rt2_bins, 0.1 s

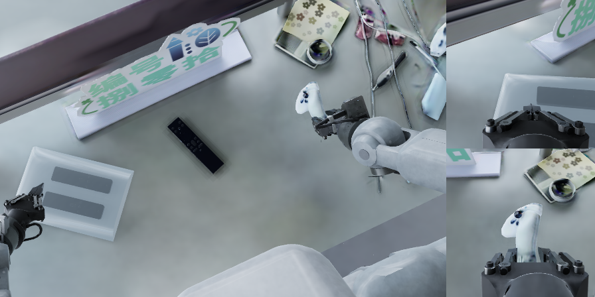R 379 -408 72, 49 0 -87, 1 -100 1, 37. L 510 272 33, 59 -39 -71, -55 -84 0, 0. Camera 106 -24 1330, 23 -10 -97, -42 -91 0

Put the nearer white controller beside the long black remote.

0 131 134 127 127 128 129 255 128 128 128 128 128 128 255
